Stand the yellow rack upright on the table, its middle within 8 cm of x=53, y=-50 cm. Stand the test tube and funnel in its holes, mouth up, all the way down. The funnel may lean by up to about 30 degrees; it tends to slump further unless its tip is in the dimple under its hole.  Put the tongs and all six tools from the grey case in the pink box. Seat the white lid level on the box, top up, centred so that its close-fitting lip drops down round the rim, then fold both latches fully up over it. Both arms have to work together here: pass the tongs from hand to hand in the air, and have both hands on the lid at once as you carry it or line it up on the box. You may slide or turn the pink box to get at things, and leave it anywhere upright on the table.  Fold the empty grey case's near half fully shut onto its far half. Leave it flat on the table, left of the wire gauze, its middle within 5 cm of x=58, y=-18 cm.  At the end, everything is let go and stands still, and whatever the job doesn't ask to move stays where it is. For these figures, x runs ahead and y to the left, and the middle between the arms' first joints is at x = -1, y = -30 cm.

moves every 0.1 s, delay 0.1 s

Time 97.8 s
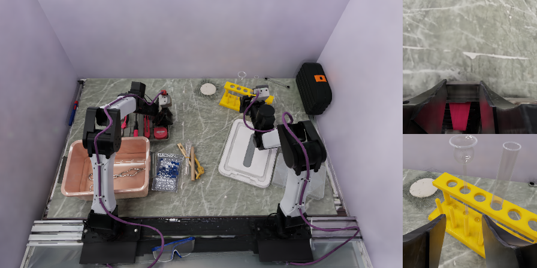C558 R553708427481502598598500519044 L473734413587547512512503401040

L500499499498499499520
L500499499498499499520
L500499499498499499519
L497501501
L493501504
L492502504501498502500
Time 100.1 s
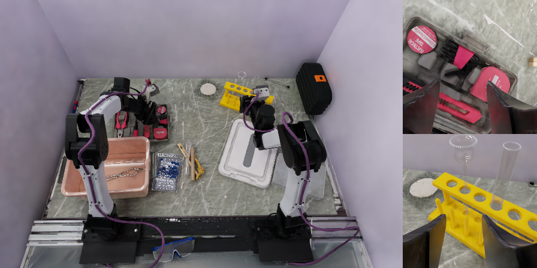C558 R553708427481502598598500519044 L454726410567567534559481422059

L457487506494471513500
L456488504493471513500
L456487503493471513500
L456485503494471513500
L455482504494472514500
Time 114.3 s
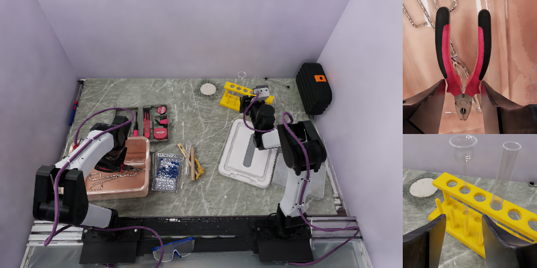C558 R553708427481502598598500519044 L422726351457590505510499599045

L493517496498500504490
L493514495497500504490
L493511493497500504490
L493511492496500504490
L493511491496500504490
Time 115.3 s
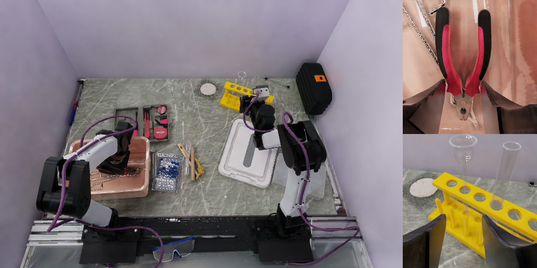C558 R553708427481502598598500519044 L422735353457590507510497599045

L492503489495500504490
L492503489495500504490
L492503489495500504490
L492503489495500504490
L493502489495500504490
L493502490496500504490
L493502491496500504490
L493502491496500504490
L494502492496500504490
L494502492496500504490
L495502492496500503490
L495502492496500503490
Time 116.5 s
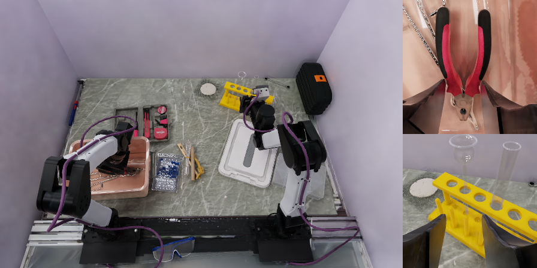C558 R553708427481502598598500519044 L421735353456590507510497599045

L495502492496500503490
L495502492496500503490
L496502492497500503490
L496502492497500502490
L496502492497500502490
L496502492497500502490
L496503492497500502490
L496503492497500502490
L496502492497500502490
L496502493497500502490
L497502492497500502514
L497502492497500502513
L497502493497500502513
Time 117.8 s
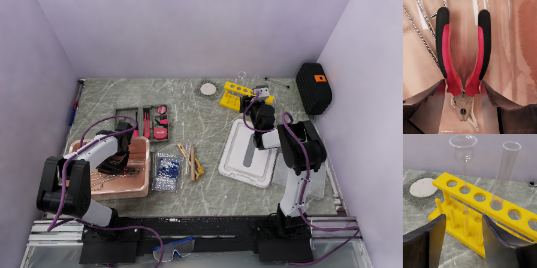C558 R553708427481502598598500519044 L420735352454589506510498599050

L502500498
L505500500499501497500
L505500500499501497500
L505500500499501497500
L505483500499501497500
L505466500499501497500
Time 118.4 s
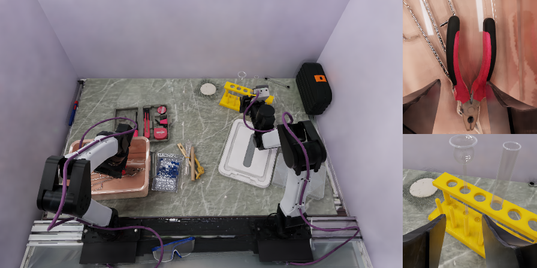C558 R553708427481502598598500519044 L419736351451587505510500599057

L506444500500501497500
L506426506505501497500
L506416506507501497500
L505416501505501498500
L505426507503506497500
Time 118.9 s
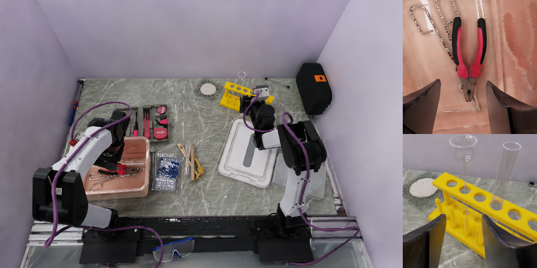C558 R553708427481502598598500519044 L419719352452588505510500599057

L505436515502511497500
L507458527501519496500
L508476537500524495500
L510490544500528494500
L511491552503530494500
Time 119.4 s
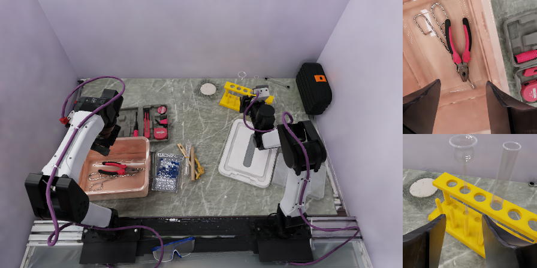C558 R553708427481502598598500519044 L419698358455589510525502597057

L513488560507531493500
L514486564510532492500
L514488565511532492500
L514490565511532492500
L515493565511532492500
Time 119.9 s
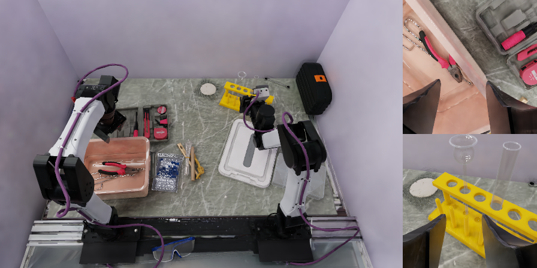C558 R553708427481502598598500519044 L421699372466592518555504583057

L515495565512532492500
L515500564512532492500
L515503563513532492500
L515507563513532492500
L515511562514532492500
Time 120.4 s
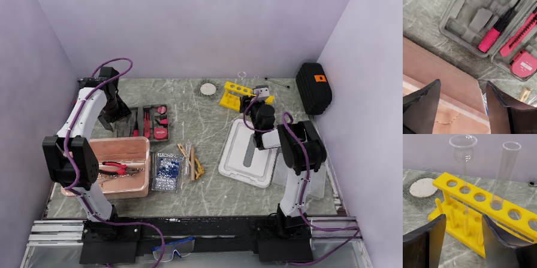C558 R553708427481502598598500519044 L424706386482595524580500560057

L513503552515525493500
L513505551515524493500
L513506552516524493500
L512505549515521493500
L512509549514520494500
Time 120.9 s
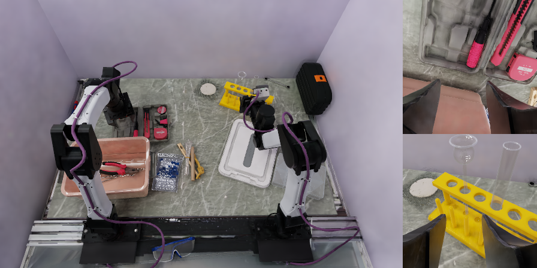C558 R553708427481502598598500519044 L426716396495596527593495537057

L512506547515519494500
L512502548516518494500
L511500545516516494500
L509497541516512494500
L508494537515508495500
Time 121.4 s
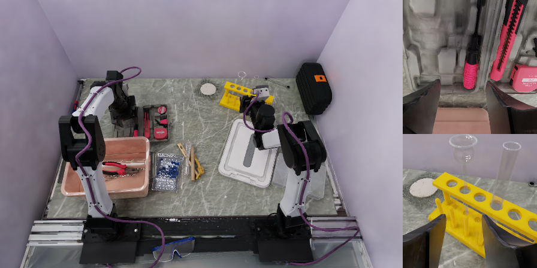C558 R553708427481502598598500519044 L428726402504596526598491519057

L508492534515506496500
L507493531514504496500
L508495529513504496500
L508497527512504496500
L508500524511504496500
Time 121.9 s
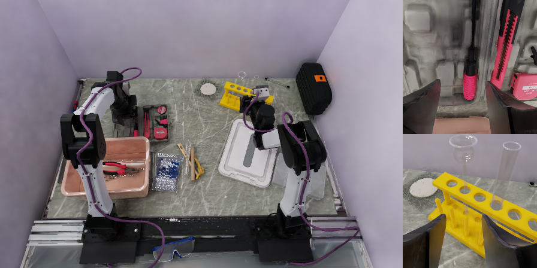C558 R553708427481502598598500519044 L428728405506595530598489515057

L508499522510503496500
L508497520510503496500
L508495520510503496500
L507494520510503496500
L508493519510502496500
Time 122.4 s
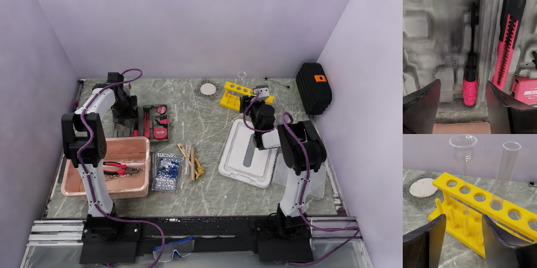C558 R553708427481502598598500519044 L428730406506595531598489514057

L507492519510502496500
L506493518509502496500
L505492515507501497500
L503493511506501498500
L501494507504500499500
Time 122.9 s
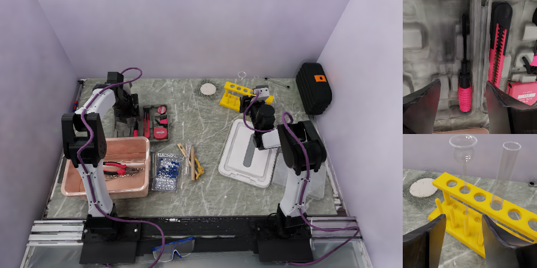C558 R553708427481502598598500519044 L429730409510593536598485512057

L500495504
L499497501
L499497500
L499497499
L499498499
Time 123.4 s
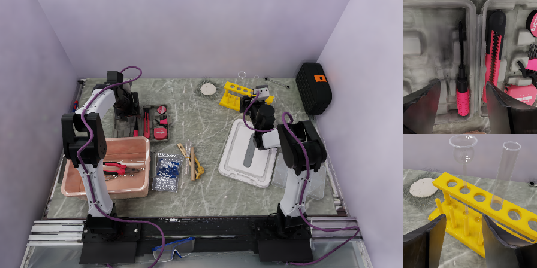C558 R553708427481502598598500519044 L430729411511592538598483511057

L499497499
L499498499
L499498499
L499498499
L500498499
L500498499
L500498499
L500498499499500501460
L500498499499500501460
L500498499500500501470
L500497500
L499497502
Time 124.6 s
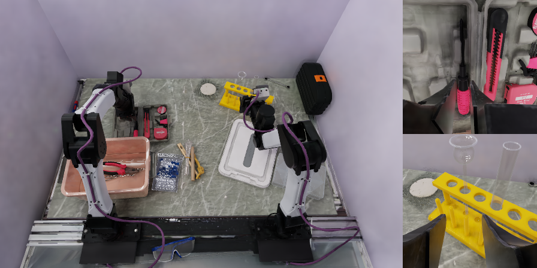C558 R553708427481502598598500519044 L430729410511592537598483511018

L500498501
hold
L500507500
L500513500
L500515500
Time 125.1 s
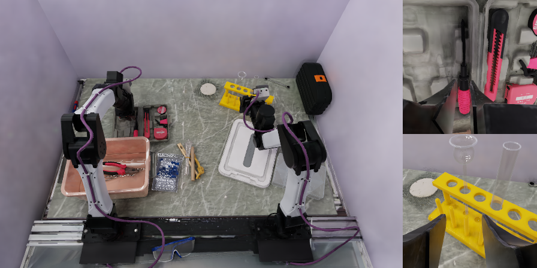C558 R553708427481502598598500519044 L429729411510592538598484511017

L500517500
L500516502
L500516503
L501517502
L501518502
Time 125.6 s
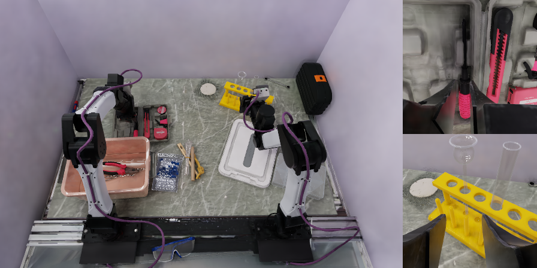C558 R553708427481502598598500519044 L429732410510592538598484511017

L501520501
L500521501
L500522501
L500521500
L501520500
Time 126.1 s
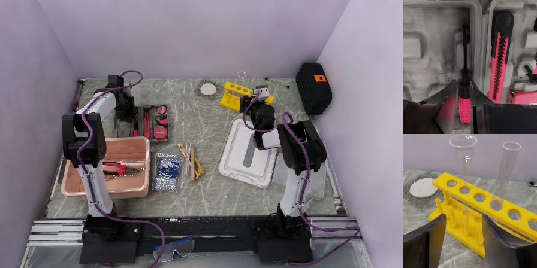C558 R553708427481502598598500519044 L429733411510591540598484511017

L501520499
L501520498497501499500
L500520498497500499500
L501520498497501499500
L501519497497501500500
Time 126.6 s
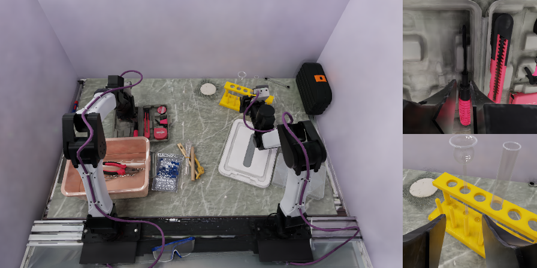C558 R553708427481502598598500519044 L429734411510591541598484511017

L501516497497501500500
L501508498
hold
hold
hold
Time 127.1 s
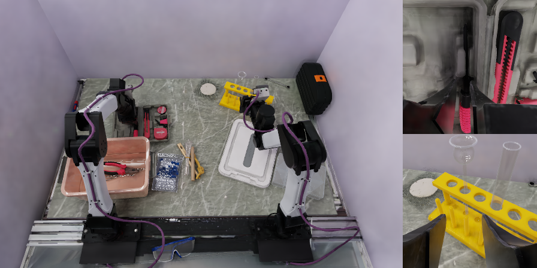C558 R553708427481502598598500519044 L429738411511592538598484511017

L500500500500500500484
L500500500500500500484
L499500499499500500490
L498501499499499501492
L498501499499499501492
